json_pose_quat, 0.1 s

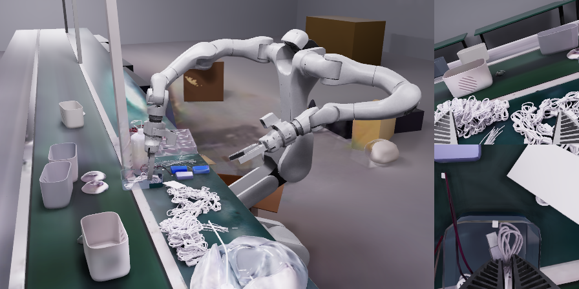R 629 -46 41, 17 6 -98, 16 98 9, 10. L 367 265 200, 93 1 -36, -10 -95 -30, 119. Camera 959 1686 819, -32 -88 -34, -94 34 0
{"right": {"position": [0.629, -0.046, 0.041], "rotation": [0.081, 0.085, 0.992, 0.036], "gripper": 0.010}, "left": {"position": [0.367, 0.265, 0.200], "rotation": [0.096, -0.813, 0.128, -0.559], "gripper": 0.119}}

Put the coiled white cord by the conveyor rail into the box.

{"right": {"position": [0.628, -0.047, 0.038], "rotation": [0.080, 0.084, 0.993, 0.035], "gripper": 0.000}}
